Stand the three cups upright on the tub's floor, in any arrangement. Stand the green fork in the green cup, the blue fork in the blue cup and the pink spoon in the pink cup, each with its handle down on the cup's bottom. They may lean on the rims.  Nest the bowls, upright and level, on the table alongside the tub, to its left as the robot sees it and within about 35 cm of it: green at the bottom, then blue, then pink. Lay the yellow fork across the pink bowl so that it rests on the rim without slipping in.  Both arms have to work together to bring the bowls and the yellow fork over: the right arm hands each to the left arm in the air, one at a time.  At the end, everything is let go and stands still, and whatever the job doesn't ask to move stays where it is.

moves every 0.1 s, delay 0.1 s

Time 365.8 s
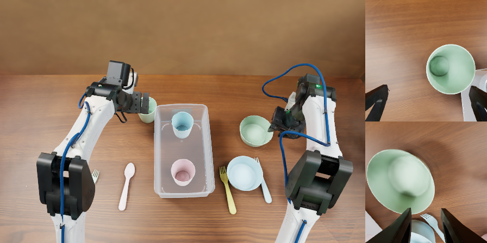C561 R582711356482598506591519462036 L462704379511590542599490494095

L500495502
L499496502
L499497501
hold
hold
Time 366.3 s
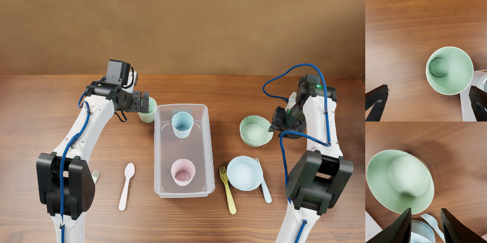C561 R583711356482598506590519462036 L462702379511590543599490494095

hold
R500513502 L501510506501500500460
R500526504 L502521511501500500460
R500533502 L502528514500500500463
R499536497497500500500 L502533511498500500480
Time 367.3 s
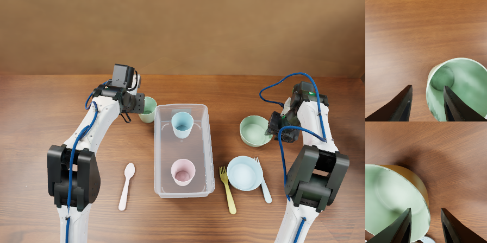C561 R583723359482598507590520462036 L463713384511590542599490494037

R499507496 L501503504
R499507496 L501504503
R499507496 L501504503
R499506497 L500504501
R499503498 L500504500
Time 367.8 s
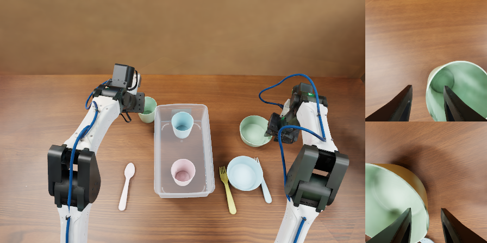C561 R583724358482598507590519462036 L463713385511589543599490494037

R500502499 L500502500
L501502499
L500502499
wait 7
R500500500500500500464 L500501499500500500463
R500500500500500500464 L500501499500500500463
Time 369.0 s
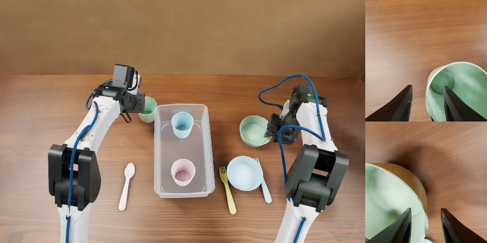C561 R583725358482598506590519462024 L463713386512589544599490494024

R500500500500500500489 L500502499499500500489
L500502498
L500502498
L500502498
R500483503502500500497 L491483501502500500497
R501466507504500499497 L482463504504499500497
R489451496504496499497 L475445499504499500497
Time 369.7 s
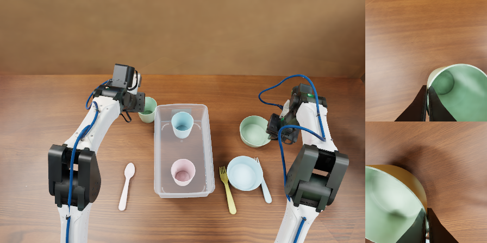C561 R583724357481598505590519462004 L463713385512590543599490494004

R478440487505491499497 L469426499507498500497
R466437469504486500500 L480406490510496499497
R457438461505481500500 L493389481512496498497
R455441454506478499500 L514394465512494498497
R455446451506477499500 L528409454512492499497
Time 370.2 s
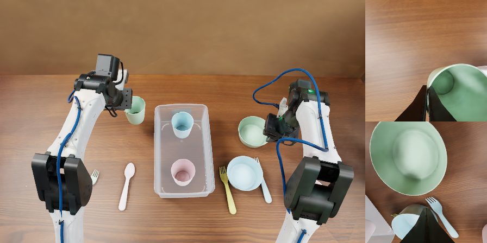C561 R573707347481598502594519472000 L455696377510592538600490498004

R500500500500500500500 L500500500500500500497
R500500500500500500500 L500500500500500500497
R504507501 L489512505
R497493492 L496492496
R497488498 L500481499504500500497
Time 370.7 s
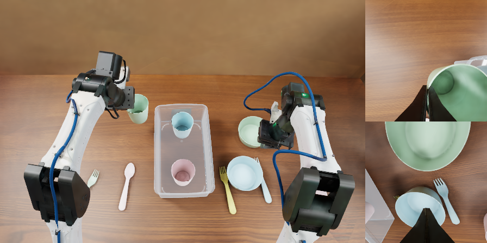C561 R568705341481598499596518480000 L459690373510592539599489499004

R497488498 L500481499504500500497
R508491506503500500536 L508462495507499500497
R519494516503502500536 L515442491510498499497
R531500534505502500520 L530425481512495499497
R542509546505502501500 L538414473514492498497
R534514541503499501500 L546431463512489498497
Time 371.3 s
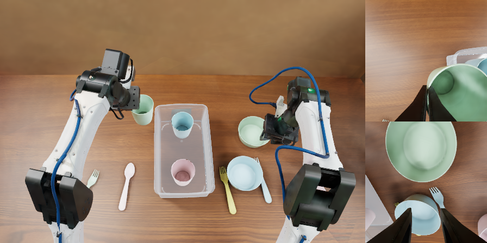C561 R574704348482598503596519478035 L465682367510592539599490499004

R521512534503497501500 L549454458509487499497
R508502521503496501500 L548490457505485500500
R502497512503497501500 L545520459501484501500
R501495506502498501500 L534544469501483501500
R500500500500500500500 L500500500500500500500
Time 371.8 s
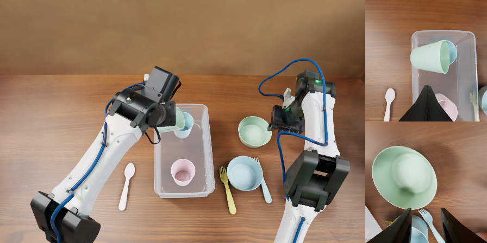C561 R581708357482598504596519478035 L490676350508589545599489505000

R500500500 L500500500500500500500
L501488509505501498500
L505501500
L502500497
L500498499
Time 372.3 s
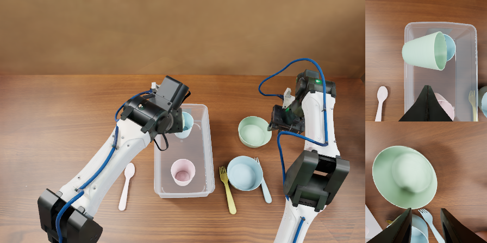C561 R581708357482598504596519478035 L492679349507590543599489506000

L500496500
L500495500
L500496499
L499496499
L499495499
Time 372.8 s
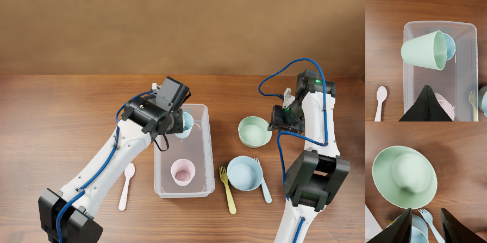C561 R581708357482598504596519478035 L493680349507590543599489505000

L498494500
L499494500
L499495500
L499497500
hold
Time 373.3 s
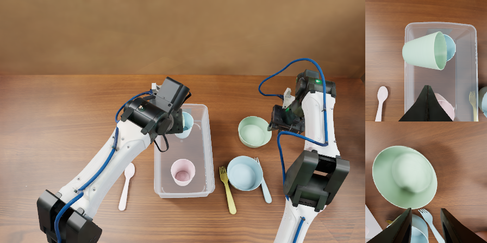C561 R581708357482598504596519478035 L492679349507589545599489506000

hold
hold
hold
R482495503506492503540 L488503492
R464490505512484507540 L476505485500501501500
R442481503520472513538 L463506469500504503500
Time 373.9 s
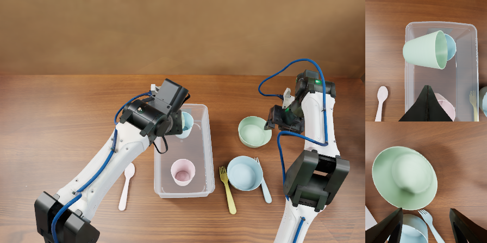C561 R580710357481598504596519480066 L491680347507589545599489506000

R425465503529463517521 L454505460500508504500
R419457503534458521510 L449507453500510504500
R418460501534455522500 L450510451500512504500
R419468499533454523500 L452513449499513504500
R418474497532452524500 L453515449498514505500
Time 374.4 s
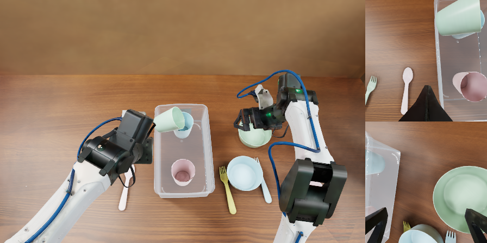C561 R554703361457587523588535532095 L472682328506588546600494499000

R418472497533452524500 L455514451499515505500
R418470501535452525500 L457514452499515504500
R417474499534453525500 L469513460498515503500
R418477500534454525500 L480512467497515503500
R434481499529462522500 L493511481496512502500
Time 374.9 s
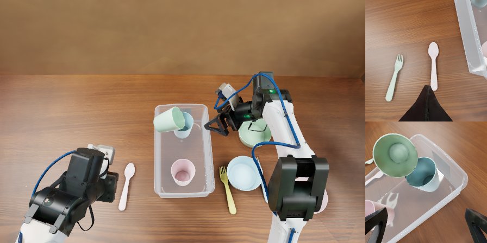C561 R524696363424563516543530585095 L452685309506587548599500487000

R450484497523469520500 L499509490496509501500
R472487497516481514500 L502507496496506500500
R485490498511489510500 L501507497495503499500
R491490497506494507500 L501506497495502499500
R492491498504496506500 L501506498496502499500
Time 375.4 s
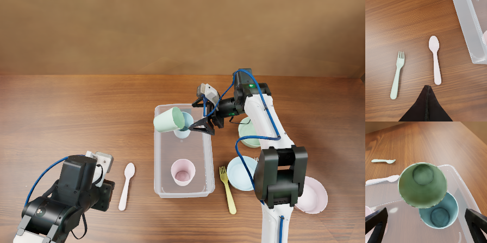C561 R510694363413549503512514598095 L451686305508588548598502480000

R493494498502497505500 L502505499497502499500
R494495497501498504500 L501504500
R494497497500498503500 L501503500
R496498498
R497499499
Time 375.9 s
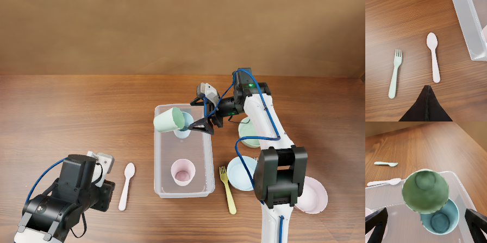C561 R508692362411545502509513599095 L451687305510589545598500478000

R499500500
hold
hold
R486507498500500501500
R472513497
R465518493496500501500
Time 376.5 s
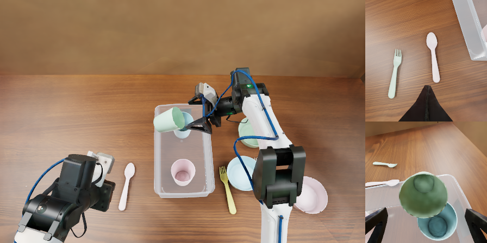C561 R505693363410543503507508599095 L451687305510589545598500478000

R467512491494501500500
R479507496495503499500
R488506499495505499500
R497503500496505498500
R501500499496504497500
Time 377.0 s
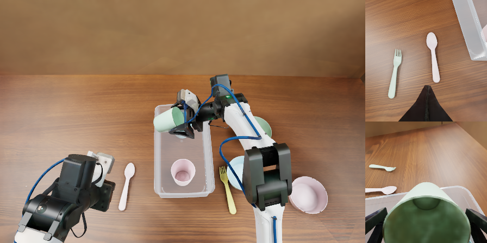C561 R493699362409541501505510599095 L451687305510589545598500478000

R503497499497503498500
R503497499499503498500
R503497499499503498500
R503497499499502498500
R502494500
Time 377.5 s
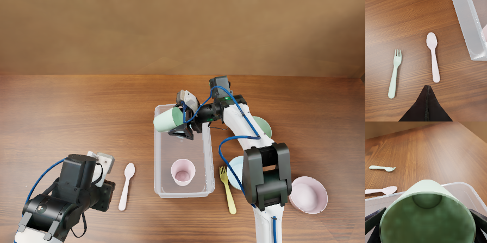C561 R493701362409542501507514599095 L451687305510589545598500478000

R502492501
R501491500
R501492500
R501496500
hold
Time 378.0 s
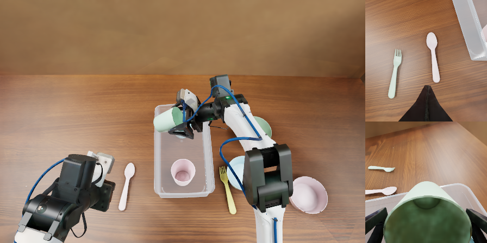C561 R493699362410543502508513599095 L451687305510589545598500478000

hold
hold
hold
R500501501500500500468
R500501501500500500468
R500501501500500500485
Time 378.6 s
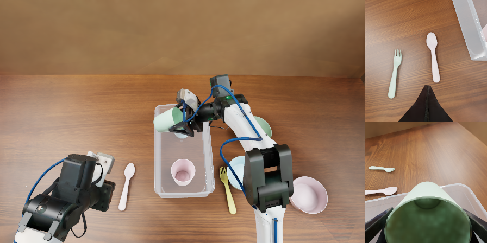C561 R493699362410543502508513599076 L451687305510589545598500478000

R500501501500500500490
R500501501500500500490
R500501501500500500490
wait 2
R507481504504501501490
R513461508507502502490
R516451501504506498490
R521445495501511494490
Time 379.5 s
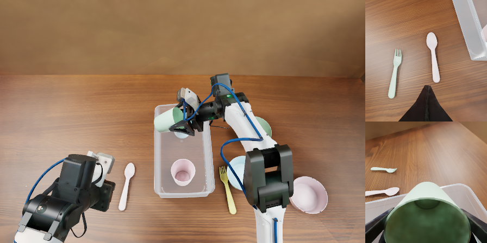C561 R494696362410544502509515598074 L451687305510589545598500478000

R515454481495520485490
R508472469488528478490
R508496468481535473490
R507511472478539471490
R512522481477543469490
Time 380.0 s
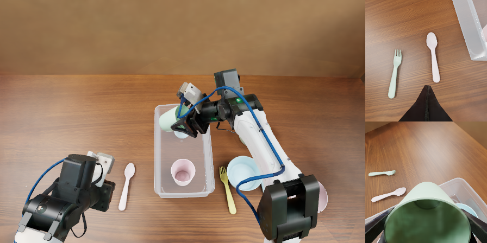C561 R498680352425563519537517591074 L451688305510589545598500478000

R517526487478545468490
R518532493480546466490
R517531500483546466490
R514547508486543468490
R513565510487540470490
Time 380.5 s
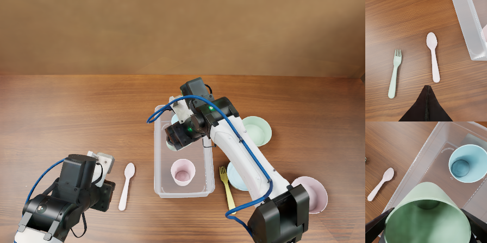C561 R501690343469593519581516556074 L451688305510589545598500478000

R512567510492529478490
R510559509498520486490
R509543507501512493490
R510538501500507494490
R508530499498504495490
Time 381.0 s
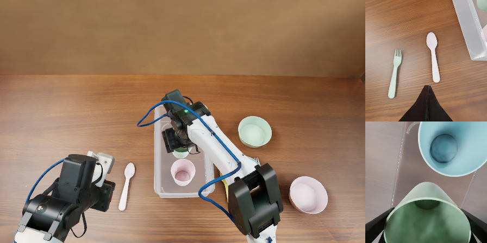C561 R503710345493598516595502530074 L451688305510589545598500478000

R507523498498503495490
R506517499499502496490
R506515499499502496490
R505514499499502496490
R505514500499501496490
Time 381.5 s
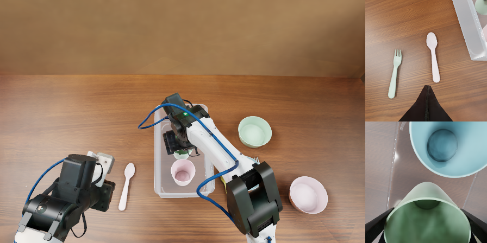C561 R504713345494599516596501528074 L451688305510589545598500478000

R504513499499501497490
R503510499
R502504499
hold
hold
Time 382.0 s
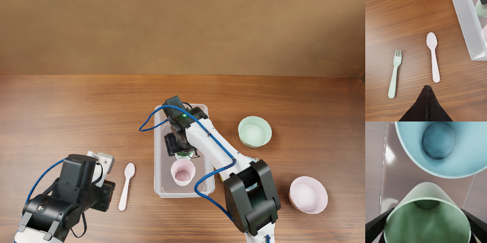C561 R505717345497599515596498527074 L451688305510589545598500478000

hold
R500499500500500500522
R499499500500500500522
R499499500500500500514
hold
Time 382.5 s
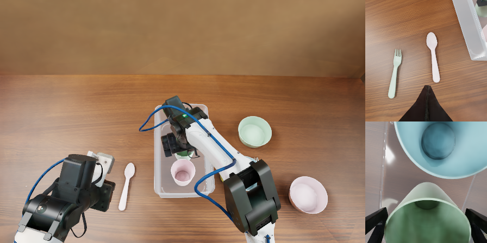C561 R505717345498599515596498527095 L451688305510589545598500478000

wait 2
R498482503502500501500
R496464506503500502500
R504444510504502504500
R512432514506503505500
R539446512502507506500
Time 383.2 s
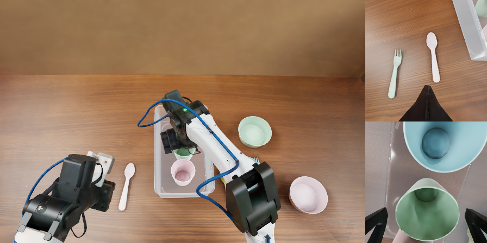C561 R506708345498599513596498527095 L451688305510589545598500478000

R564459514500511507500
R580474515499514508500
R581483514499513509500
R577497509497511510500
R574509507495509510500
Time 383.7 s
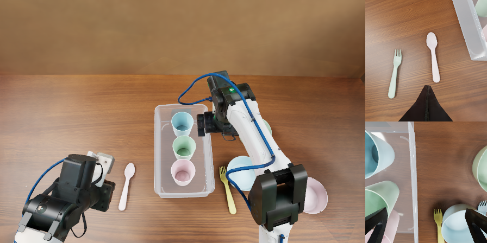C561 R535701351497599510600503505095 L451688305510589545598500478000

R573513507495509511500
R572517508494509511500
R571521510494509511500
R570518514497509510500
R553510514499505509500
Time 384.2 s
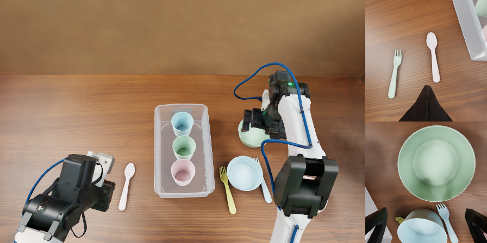C561 R570709355488599503598512483095 L451688305510589545598500478000

R537505513501502508500
R516500510502499506500
R502497507503498505500
R497495504503497504500
R497495503502498503500
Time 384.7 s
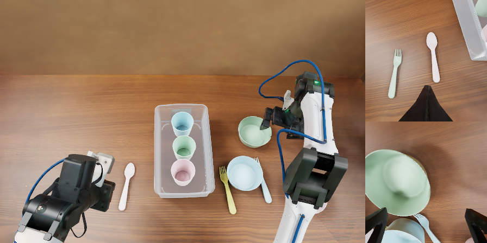C561 R583712357484599501596516476095 L451688305510589545598500478000

R498495503502498503500
R498495503502498503500
R498497502502498503500
hold
hold
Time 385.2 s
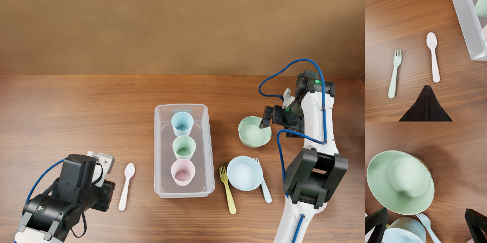C561 R582711358481598503596519479095 L451688305510589545598500478000

hold
hold
hold
R502501499
R502514501499501499460
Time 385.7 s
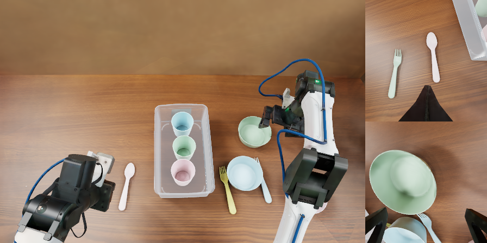C561 R582711358480598503596520480095 L451688305510589545598500478000

R503527502499501499460
R502534500498501500462
R501536496497501500480
R501529497497501500491
R502524498
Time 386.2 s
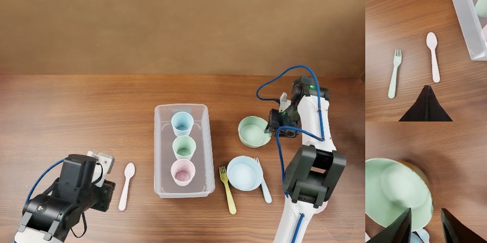C561 R582720360480598504596520480036 L451688305510589545598500478000

R502516498
R501511497
R501507496
R501506497
R501506497
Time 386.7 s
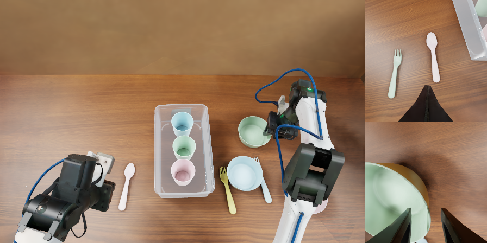C561 R582723360480598503596520480036 L451688305510589545598500478000

R501505497
R501503498
R501501499
hold
hold
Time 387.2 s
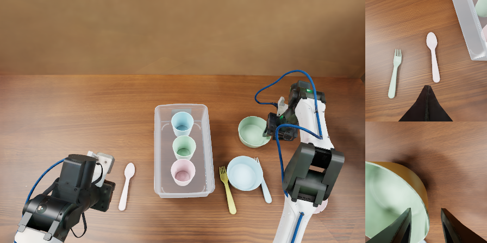C561 R582725359480598502596520479036 L451688305510589545598500478000

R501500500500500499464 L500500500500500500536
R501500500500500499464 L500500500500500500536
R501500499500500499489 L500500500500500500520
hold
hold
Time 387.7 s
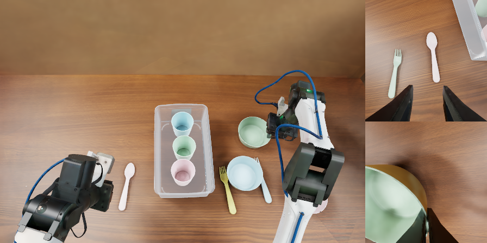C561 R582725359480598502596520479004 L451688305510589545598500478035

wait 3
R500482502502500500497 L515495501495499499500
R500465506504500499497 L531491502490497497500
R484446496504495499497 L553479509485492493500
R467432489506490499497 L565470515482486490500
R452425477506485499497 L571471516479482489500
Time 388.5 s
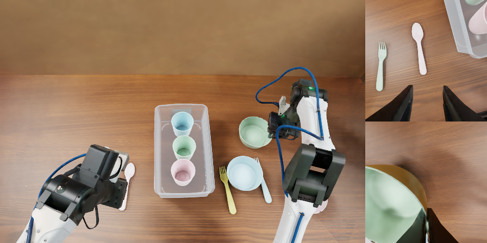C561 R581720356480598499596519479004 L462687304511596528597495478035

R439422471508481500497 L574475513476480488500
R435431465507479500497 L561483509479481489500
R436441460505479500497 L548489507482482490500
R434453456503479501497 L527492502489487493500
R433460454503479501497 L517492502495492494500
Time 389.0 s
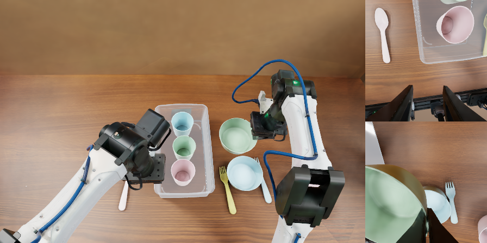C561 R558696343481598498598519502004 L485682308515599501599485501035

R431470452503479501497 L509492500499496496500
R430478450503480501497 L507493501500498497500
R431490449503481501497 L506494501
R432498451502483502497 L506494501
R448505462501488501497 L505496501
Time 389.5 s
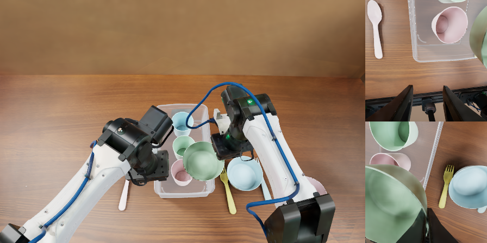C561 R529690323483598492593519531004 L487680308518598499598482507035

R463509472500492501497 L503499501
R481503485501497501497
R490495492
R494489497503500502497
R494489498503499502497
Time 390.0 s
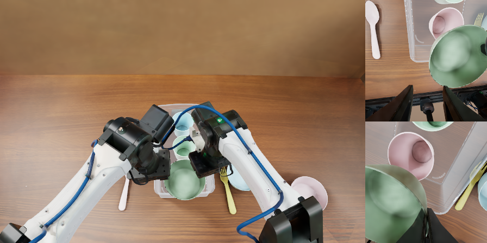C561 R518696315485598487590519539004 L488680308519598499598481507035

R494489498503499502497
R495490498503499502497
R497492499503499502497
R498495500
R498498501
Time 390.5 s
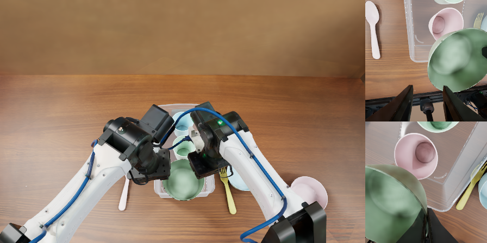C561 R517693314484598490590519540004 L488680308519598499598481507035

hold
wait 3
L504510499501501500500
L508521497
L506528497
L500528496
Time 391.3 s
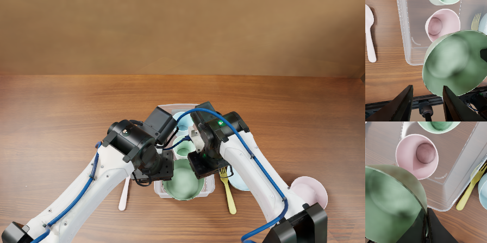C561 R517693314483598491590519540004 L491683308520598500598480505035

L497523500
L496522500
L495516500
L494512499
L495508499
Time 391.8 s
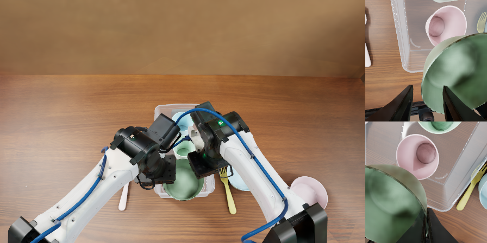C561 R517693314483598491589519540004 L492689309520598499598480505035

L495508499
L495508499
L495508499
L496506499
L497503500
L498501500
